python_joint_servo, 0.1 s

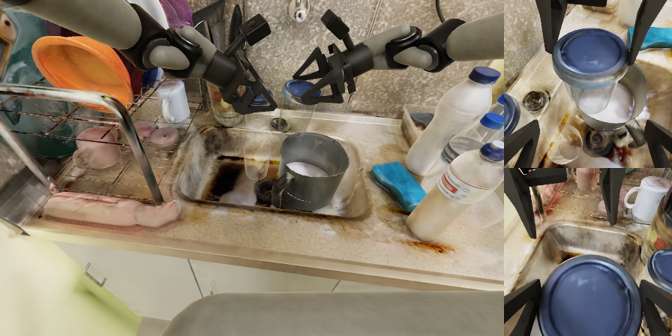R joints -93 30 -106 -56 89 -24 -72, 557 -55 206, -5 88 -47, 100 7 2, 84. L joints -113 28 -125 -78 102 -17 -43, 532 28 203, 25 -78 -57, -96 -28 -4, 89. Torso joints 602. Base. Camera 65 60 462, 70 -2 -72, -1 -100 1
right.servo_j([-1.618, 0.520, -1.849, -0.970, 1.550, -0.411, -1.258])
right.gripper.move(0.084)
left.servo_j([-1.976, 0.492, -2.178, -1.367, 1.779, -0.296, -0.748])
left.gripper.move(0.089)
torso.move(0.602)
base.move(0.000, 0.000, 0.000)

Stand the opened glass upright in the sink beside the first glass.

right.servo_j([-1.618, 0.520, -1.849, -0.970, 1.549, -0.412, -1.258])
right.gripper.move(0.068)
left.servo_j([-1.961, 0.492, -2.165, -1.363, 1.770, -0.296, -0.748])
left.gripper.move(0.090)
